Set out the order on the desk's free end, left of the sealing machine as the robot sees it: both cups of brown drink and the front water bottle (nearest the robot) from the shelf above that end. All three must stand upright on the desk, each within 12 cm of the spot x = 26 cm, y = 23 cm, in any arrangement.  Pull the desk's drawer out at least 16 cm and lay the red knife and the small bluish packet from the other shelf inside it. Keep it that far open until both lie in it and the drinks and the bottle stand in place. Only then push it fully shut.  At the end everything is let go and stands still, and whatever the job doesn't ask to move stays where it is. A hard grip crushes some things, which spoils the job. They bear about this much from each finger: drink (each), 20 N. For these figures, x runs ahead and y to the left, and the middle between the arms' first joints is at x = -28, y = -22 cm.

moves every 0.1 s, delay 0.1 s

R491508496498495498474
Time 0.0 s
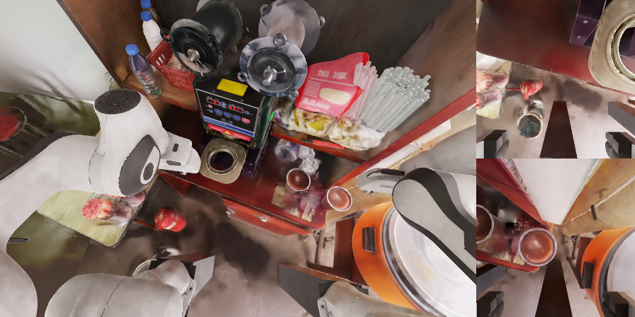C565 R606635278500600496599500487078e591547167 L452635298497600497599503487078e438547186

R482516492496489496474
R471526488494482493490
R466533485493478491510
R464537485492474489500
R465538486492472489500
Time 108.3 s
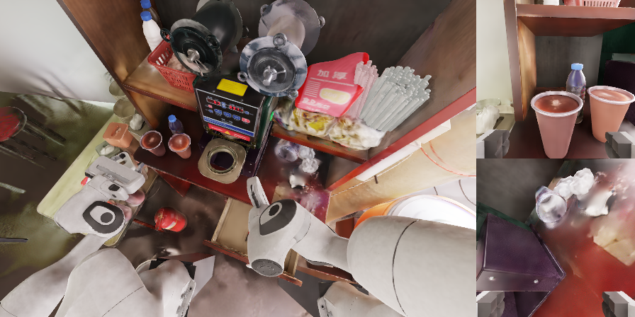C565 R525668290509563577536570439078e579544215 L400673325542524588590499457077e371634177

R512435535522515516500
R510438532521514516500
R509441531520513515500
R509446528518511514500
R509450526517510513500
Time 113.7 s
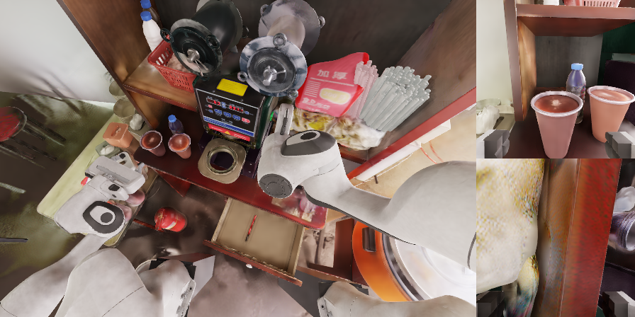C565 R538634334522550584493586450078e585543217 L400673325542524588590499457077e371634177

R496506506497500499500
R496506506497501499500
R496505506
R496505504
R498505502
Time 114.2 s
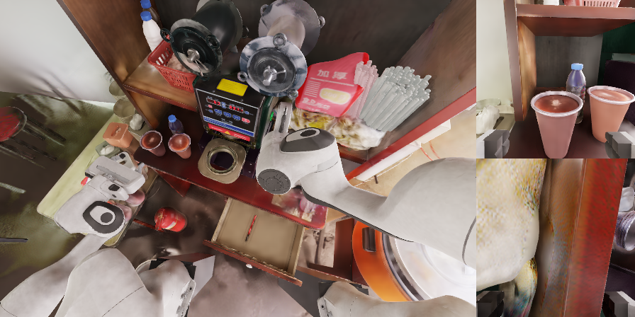C565 R538634335523552582493585448078e585543218 L400673325542524588590499457077e371634177

R499504500
R500504498
R500504498
R500504498
R500504498
R500504498
R500503498
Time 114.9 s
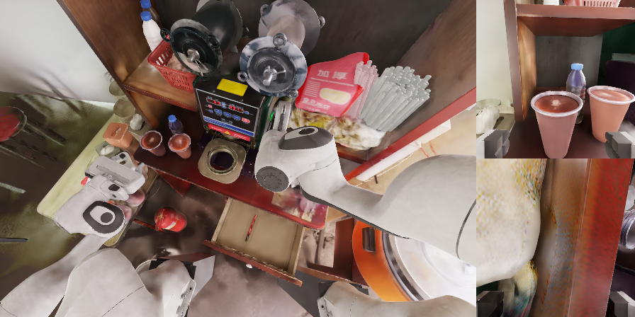C565 R537635336523552582493585448078e584544219 L400673325542524588590499457077e371634177

R500502498
R500501498
R500501498
R500500498
R500500498
R500500498
R500500498
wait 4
R500501496502499500500
R499501493504499500500
R498501489508498501500
R497502485511497501500
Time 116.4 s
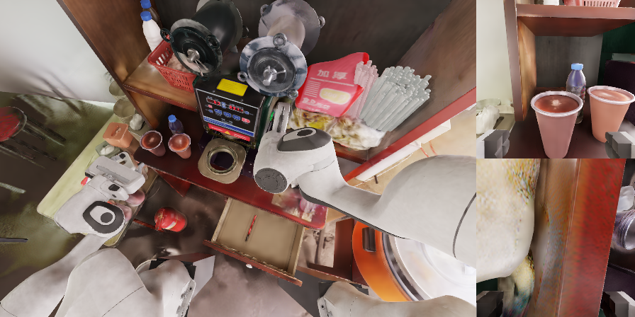C565 R537636335524551583494586449078e584544219 L400673325542524588590499457077e371634177

R496502481513497501500
R496503478513497501500
R496502478513497502500
R496502478513497502500
R497502480510497502500
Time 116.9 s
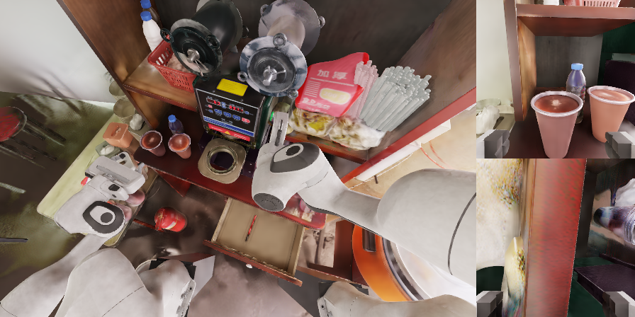C565 R535636331522538590495592462078e583543217 L400673325542524588590499457077e371634177

R497501481508498502500
R498501484505498502500
R499501486503498502500
R500501489502498501500
R500500492
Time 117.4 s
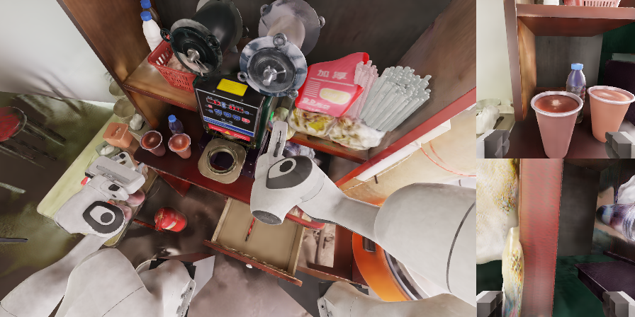C565 R534637326521532592495595469078e583543215 L400673325542524588590499457077e371634177

R501500494
R501500495
R501494495
R501487495
R501484497
R502482499
